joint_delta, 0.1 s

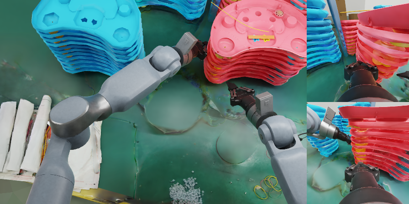R joints -19 46 -24 82 53 -26 -8, 668 -139 120, 66 49 -57, 58 -81 -1, 0. L joints -7 -79 52 -42 -70 20 2, 811 -43 127, 68 -46 -57, -57 -82 -2, 0. Camera 183 19 1139, 32 8 -94, 25 -97 0

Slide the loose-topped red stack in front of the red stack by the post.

R506495492499503503502500 L503490499496497503495500
